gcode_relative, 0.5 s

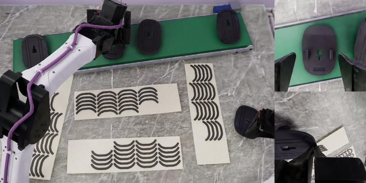R 218 -363 57, -34 13 -93, -86 36 37, 4. L 532 79 105, 75 1 -66, 0 -100 -1, 78. Camera 2 -5 863, 39 -1 -92, 3 -100 2

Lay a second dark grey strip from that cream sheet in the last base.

T1 G91 G1 X0.4 Y0.0 Z-0.6 A0.0 B0.2 C-0.1 S20.0
T2 G91 G1 X0.0 Y0.0 Z0.0 A0.0 B0.0 C0.0 S79.0
